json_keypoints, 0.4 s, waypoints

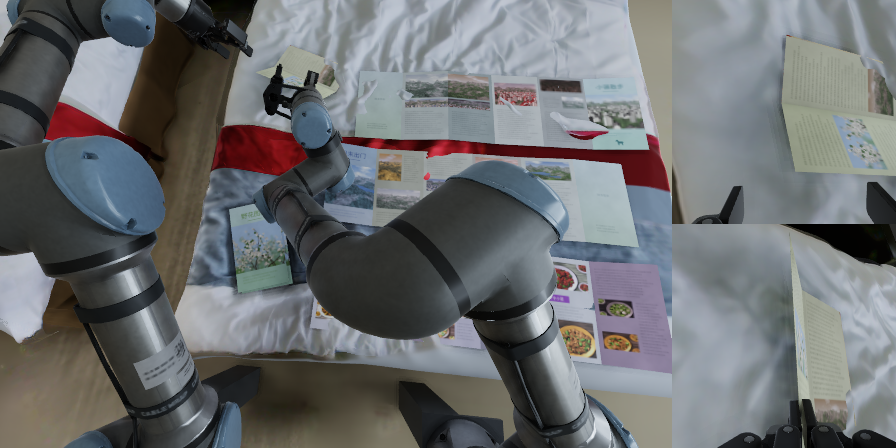R 822 95 59, 76 20 -61, 64 -30 71, 5. L 880 265 120, 16 -42 -89, -27 -89 37, 83. Camera 256 -61 738, 29 6 -96, 8 -100 -4
{"right": {"points": [730.7, 70.2, 132.2, 814.3, 98.2, 49.9, 830.4, 90.9, 67.6]}, "left": {"points": [860.6, 315.4, 227.6, 865.9, 219.1, 139.5, 894.0, 310.6, 101.5]}}

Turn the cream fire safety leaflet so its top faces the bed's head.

{"right": {"points": [734.8, 68.1, 140.0, 819.3, 96.0, 58.8, 832.3, 90.0, 72.8]}, "left": {"points": [882.8, 280.8, 212.5, 883.9, 185.3, 122.6, 916.2, 279.3, 85.7]}}
